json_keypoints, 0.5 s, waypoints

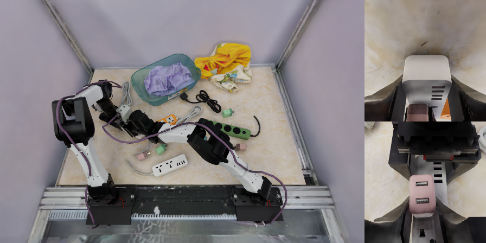R 317 275 54, 43 81 -40, 88 -48 -1, 27. L 351 313 17, -5 -5 -100, 87 -49 -2, 49. Camera -112 -22 857, 49 3 -87, 0 -100 -3
{"right": {"points": [264.9, 178.3, 102.4, 296.6, 286.1, 54.3, 337.5, 263.9, 54.1]}, "left": {"points": [357.3, 318.9, 136.3, 380.8, 295.9, 15.9, 321.0, 329.9, 17.4]}}

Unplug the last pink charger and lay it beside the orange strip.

{"right": {"points": [263.0, 174.3, 136.3, 306.7, 276.3, 89.5, 324.2, 266.8, 89.3]}, "left": {"points": [363.2, 325.4, 135.8, 373.9, 318.7, 15.7, 350.1, 331.7, 16.0]}}
